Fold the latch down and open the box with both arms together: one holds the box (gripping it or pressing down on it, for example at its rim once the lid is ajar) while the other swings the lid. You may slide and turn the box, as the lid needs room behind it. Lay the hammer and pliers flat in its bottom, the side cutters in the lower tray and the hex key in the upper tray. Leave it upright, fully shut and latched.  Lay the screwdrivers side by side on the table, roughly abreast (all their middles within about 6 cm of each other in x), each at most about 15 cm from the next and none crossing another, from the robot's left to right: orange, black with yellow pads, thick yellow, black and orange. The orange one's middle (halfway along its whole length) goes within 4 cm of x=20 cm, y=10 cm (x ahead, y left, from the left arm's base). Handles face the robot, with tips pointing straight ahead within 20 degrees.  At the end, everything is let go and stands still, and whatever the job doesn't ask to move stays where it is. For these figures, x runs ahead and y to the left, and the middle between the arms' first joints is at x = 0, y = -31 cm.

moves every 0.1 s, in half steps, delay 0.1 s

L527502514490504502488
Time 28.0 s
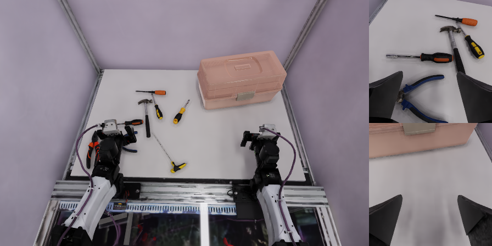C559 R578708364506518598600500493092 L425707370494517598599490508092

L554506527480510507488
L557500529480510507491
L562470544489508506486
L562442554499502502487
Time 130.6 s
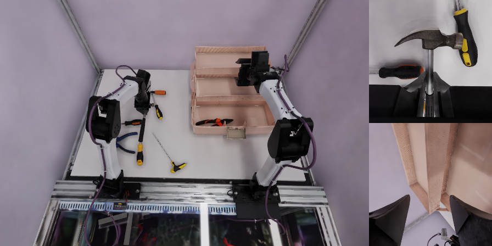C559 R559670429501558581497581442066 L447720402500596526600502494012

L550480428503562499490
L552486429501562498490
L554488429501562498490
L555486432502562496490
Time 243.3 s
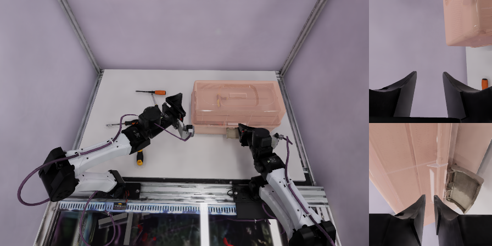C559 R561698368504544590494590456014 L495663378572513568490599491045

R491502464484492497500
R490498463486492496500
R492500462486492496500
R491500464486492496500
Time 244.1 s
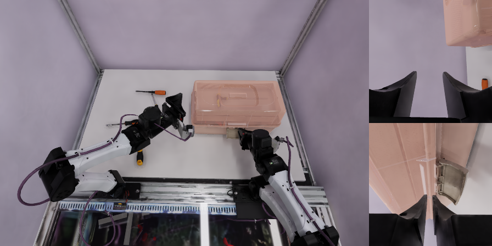C559 R561699364504551586493586450010 L495663378572513568490599491045

R493494482494492498500
R493494482494492498500
R494496484494492498500
R493504486494492498500
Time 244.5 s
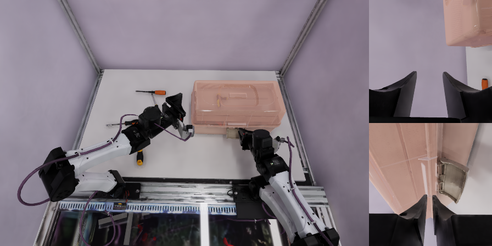C559 R561697363504550586493586450010 L495663378572513568490599491045

R494512489493494497500
R495510491495494496500
R495506496
hold
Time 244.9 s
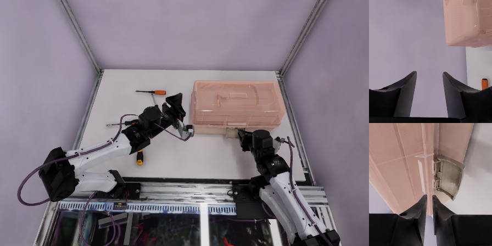C559 R560698362503553585495585447010 L495663378572513568490599491045

hold
hold
R501496503
R501496503
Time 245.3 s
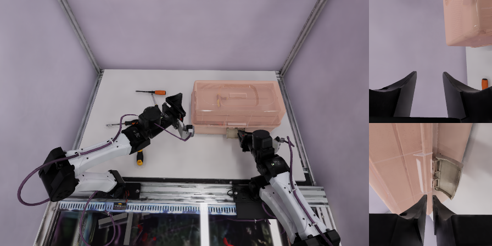C559 R560699361502553585497585447010 L495663378572513568490599491045

R501496503
R501496503
R501496503
R501496503
R501496503
R501518483493494501500
R501540461484488502500
R499570452478484500490
R498606447470484498490
R495608456469486496500
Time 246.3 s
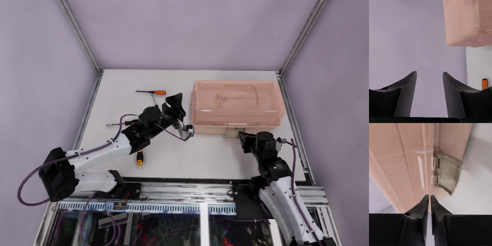C559 R560700358497553585498585447000 L495663378572513568490599491045

R496612472473490497500
R499600493479496498500
R502592516486498498500
R502578536489498500500
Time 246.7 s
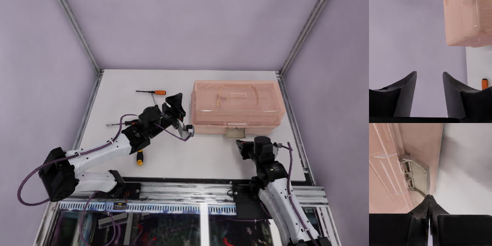C559 R560712356495561579501579439000 L495663378572513568490599491045

R501544533
R498518525
R495484513510498502500
R498470506508498501500
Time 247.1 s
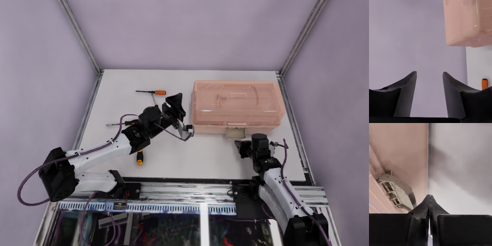C559 R560718360495565576501576435000 L495663378572513568490599491045

R500462500504500500500
R502456501503500499500
R501448509504500500500
R502448516506500501500
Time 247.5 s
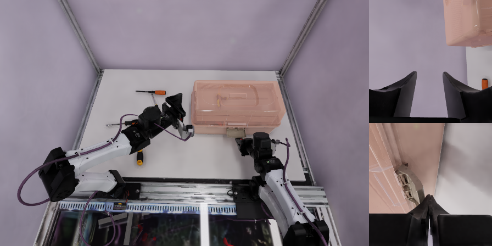C559 R560711362495560580501580440000 L495663378572513568490599491045

R502460520504500500500
R503472523503500499500
R503486523
R502488525
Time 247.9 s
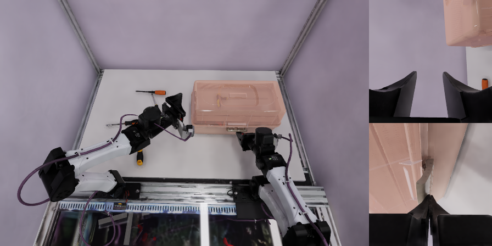C559 R560705364494558582501582442000 L495663378572513568490599491045

R502486525
R502486520
R501482522506502502500
R502478527508502501500
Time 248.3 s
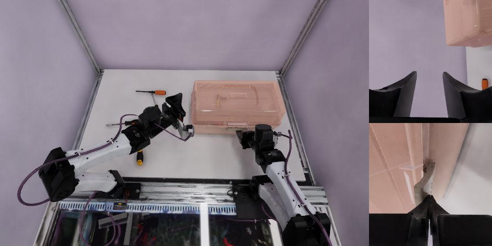C559 R560706366494560579502580440000 L495663378572513568490599491045

R502474531510502502500
R503472534510502502500
R502468531512502503500
R503464529514504504500
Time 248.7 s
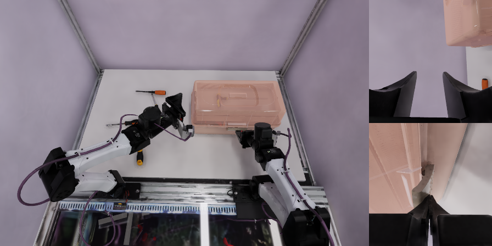C559 R560707367494563578503578437000 L495663378572513568490599491045

R502462527516504503500
R502462527516504503500
R504462526516504503500
R502462525516504503500
R502462525516504503500
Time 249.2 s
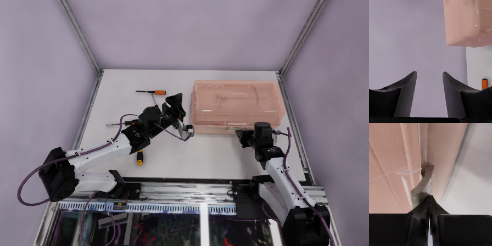C559 R560707367494563577503577437000 L495663378572513568490599491045

R502464525516504503500
R503466523516504503500
R503472519514504502500
R504492506
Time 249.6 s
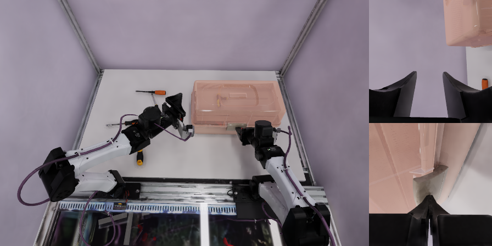C559 R559703370494559581503581441000 L495663378572513568490599491045

R504504500
R505506498
R505506498
R505506498
R503506497
R503506497
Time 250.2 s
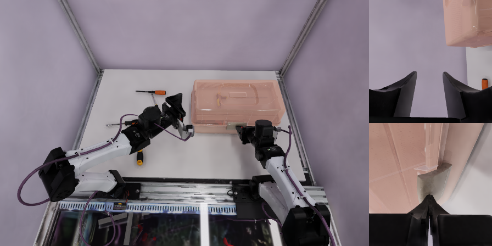C559 R559702371494557582502582443000 L495663378572513568490599491045

R503508497
R503508497
R502510496
R502510496
R500498478496500498514
R502486460496500500506
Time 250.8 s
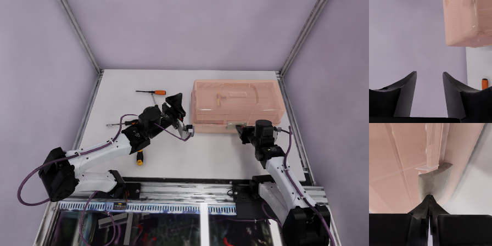C559 R560702371494557582501582443000 L495663378572513568490599491045

R500462444496500500525
R494452426489496500517
R490468422477492499537
R486492420467490497522
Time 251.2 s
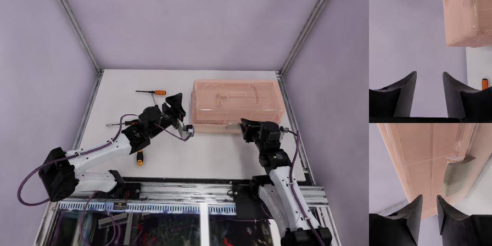C559 R562686368498543590497590457028 L495663378572513568490599491045

R485532433460488496515
R485556444460488496500
R485566453463490495500
R485562459467490497500
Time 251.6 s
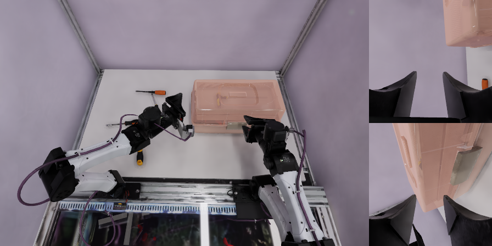C559 R562680364498545589497589455046 L495663378572513568490599491045

R485554463471488496500
R486550466473488497500
R487546469475488498500
R488540471479490498500
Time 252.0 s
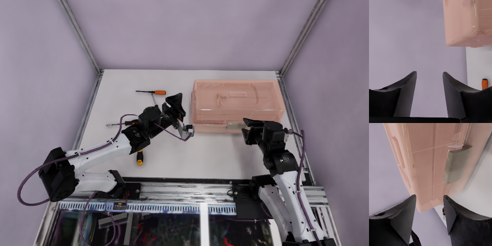C559 R561683362498550587498587450046 L495663378572513568490599491045

R490532476482492497500
R494524482486494496500
R497516488491496496500
R501510494
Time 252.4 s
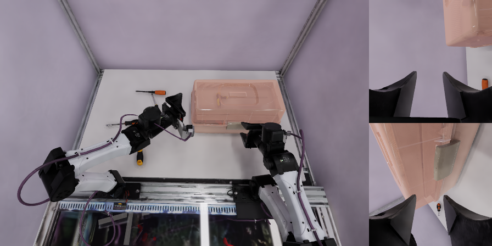C559 R560687359495556583500583444046 L495663378572513568490599491045

R501506498
hold
hold
R501498503
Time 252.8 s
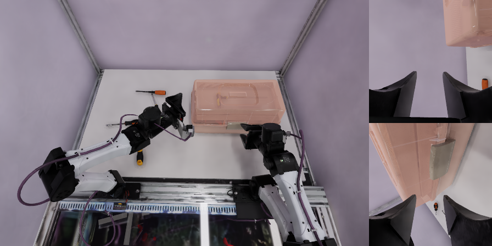C559 R560688358495557582501582443046 L495663378572513568490599491045

R503498503
R503498503
R503498503
R503498503
R503496503
R503496503
R501498503 L495508507489494495500
R501496503 L487516514479488493500
R501498503 L480528522466482488500
R501496503 L475544528456476486500
L469560532447472486506
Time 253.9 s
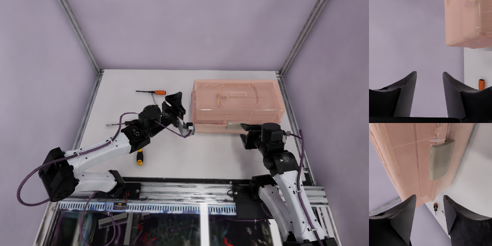C559 R560688359495557582501582443046 L494662379571514569496599483045

L468570534443470487506
L466576533441468486506
L465576531441468486500
L466576529441466486500
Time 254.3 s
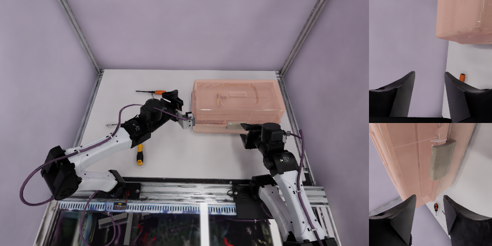C559 R560688359495557582501582443046 L491666383564524573506593465051

L466576529443466485500
L465574526443464485500
L464576524445462486500
L464572524446460484500
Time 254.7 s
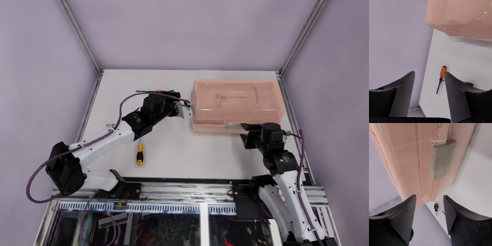C559 R560687359495557582501582443046 L487672388556536575519582446052

L465572522448460484500
L465572522449458483505
L463572521449458483505
L464570519451456483500
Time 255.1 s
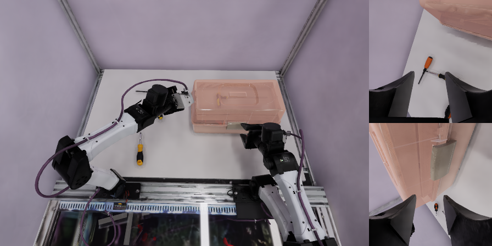C559 R560687359495557582501582443046 L483678393546548575538565435056

L464568517452456484500
L465568516452454484500
L463568515455454483500
L461566514455452483500
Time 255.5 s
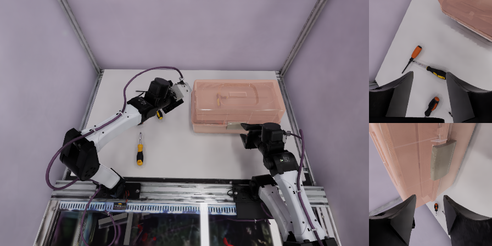C559 R560687359495557582501582443046 L481683396538557573553551433056

L461566514457450484500
L463564515458450487500
L464564513458448487500
L461566510460448487500
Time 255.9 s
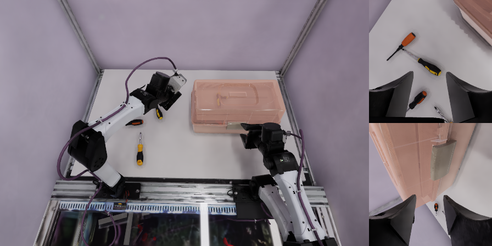C559 R560687359495557582501582443046 L477688401529566570571534438056

L459566509460446487500
L459564509462446488500
L461562510462444488500
L459562509463444489500
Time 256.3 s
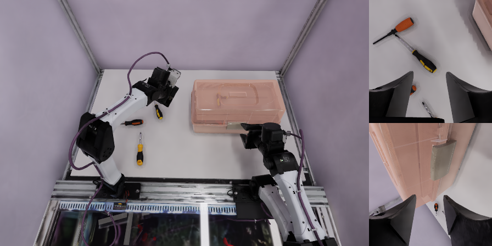C559 R560687359495557582501582443046 L474693405519574565585520452056

L458564506465444491500
L457564504465442491500
L459562504466442492500
L459562504466442492500
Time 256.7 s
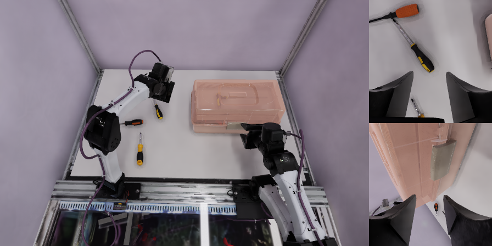C559 R560687359495557582501582443046 L471698410510581558596508472056

L457560504467440495500
L458560502467440495500
L459560500467442497500
L465552491472454499500
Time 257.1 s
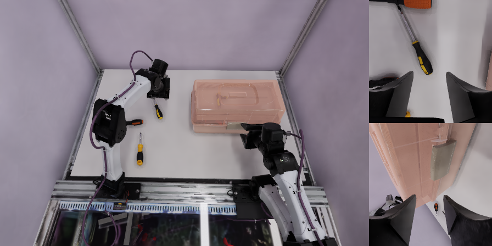C559 R560687359495557582501582443046 L467703415501587550600499499056

L466548488473458502500
L468544484475464502500
L470540489477466503500
L468542489479468504500
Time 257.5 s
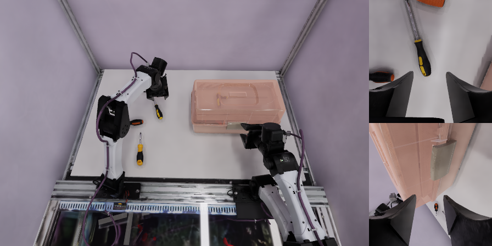C559 R560687359495557582501582443046 L465706417497590544599496514056

L467542486479470504500
L469542485479470504500
L471540488479470504500
L473538486481474505500
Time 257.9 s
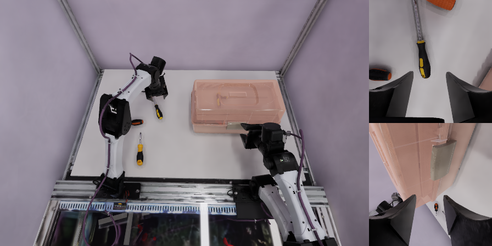C559 R560687359495557582501582443046 L464708419494592539596495526056

L476536481482480507500
L478532475483486508500
L480526476485490509500
L481524479485492509500
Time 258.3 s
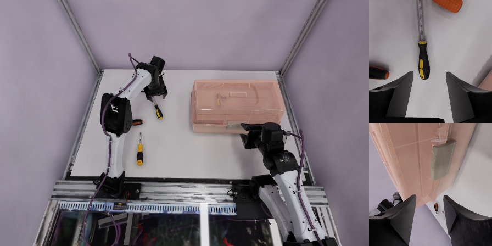C559 R560687359495557582501582443046 L463710419493593537595495531056

L480524481488494508500
L481522483488494508500
L485518485491496505500
L489514489494498504500
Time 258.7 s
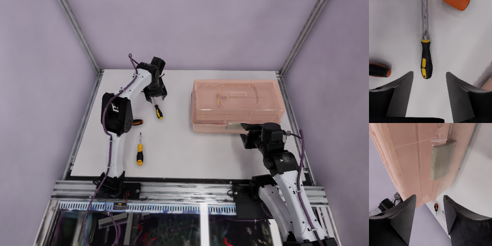C559 R560687359495557582501582443046 L462711418490594533594498533056

L494508493
L497506497
L500506496
L500506496
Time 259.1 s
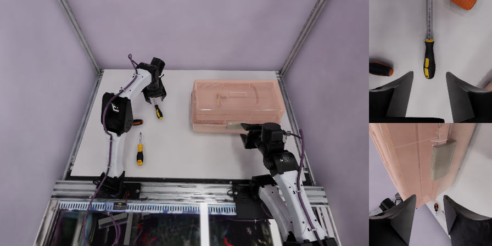C559 R560687359495557582501582443046 L461712417489594532594500534056

L500506496
hold
hold
L503496503
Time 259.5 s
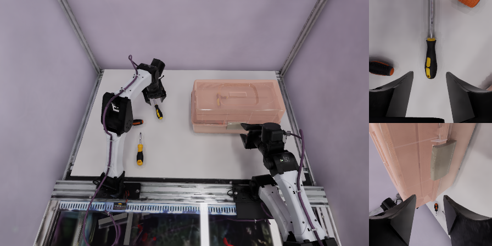C559 R560687359495557582501582443046 L460713416488595530594501534056

L503496503
L503496503
L502496505
L502522512
L498548519
L496574524501500498496
L493592527
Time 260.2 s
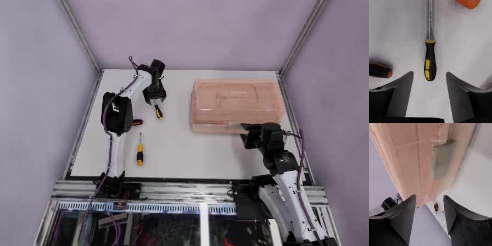C559 R560687359495557582501582443046 L460716417488594531594500534056

L496588524
L500576522
L504558517
L506548516505504498500
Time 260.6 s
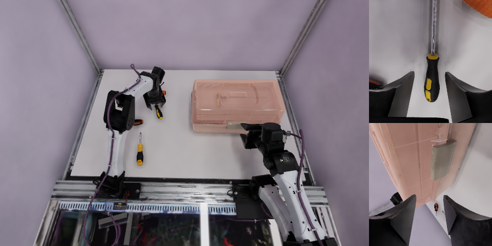C559 R560687359495557582501582443046 L459729419487595529593501535053

L505534513
L504524510
L503514508
L503510503
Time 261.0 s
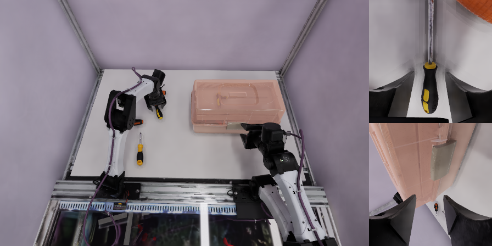C559 R560687359495557582501582443046 L459732420488594531594500535053

L502510501
L501510498
L501508498497502501460
L501508498497500501460
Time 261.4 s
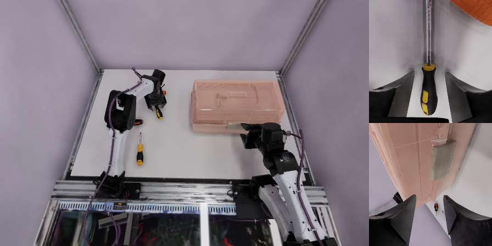C559 R560687359495557582501582443046 L459732421489594533594499534043

L500508496497500501460
L499508493496500500481
L499508493496500500481
L499508493496500500481
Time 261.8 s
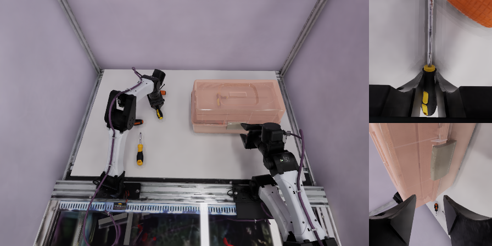C559 R560687359495557582501582443046 L459732421489594533594499534020

L499486493
L499462491
L500436489
L502410490
L508392492
L509380493
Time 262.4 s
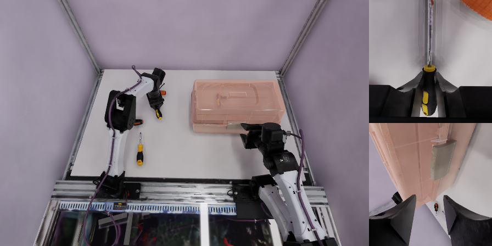C559 R560687359495557582501582443046 L459728419487595528594502534020

L508400492505500498490
L505416493508498497490
L504428500510498496490
L505432504513498495490
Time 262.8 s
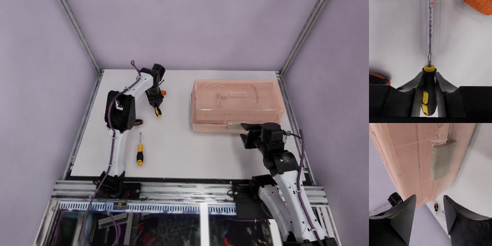C559 R560687359495557582501582443046 L458724418486596526594504534020

L508432508513500495490
L507432509515500495490
L507434509515500495490
L508442512513500495490
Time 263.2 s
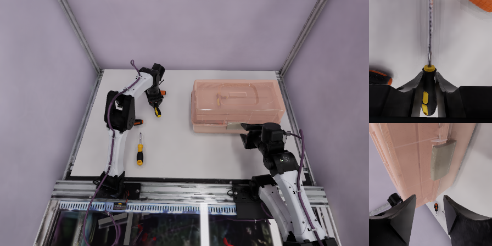C559 R560687359495557582501582443046 L458722417486596526594504534020

L508458512510500496490
L506484507
L503510499
L501520494
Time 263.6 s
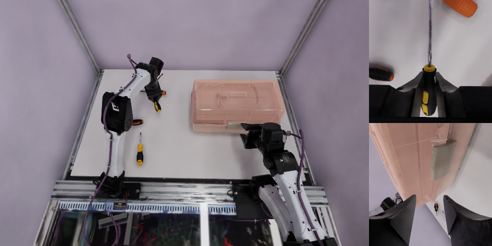C559 R560687359495557582501582443046 L459713419489594533594499534020

L501520494
L501520494
L500518496
L500518496
L500518496
L500518496
L502516496
L503512499
L502510501
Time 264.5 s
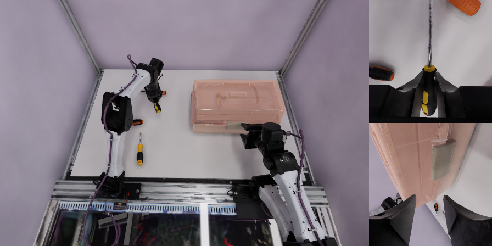C559 R560687359495557582501582443046 L459714419488594531594500535020

L502506501
hold
hold
hold
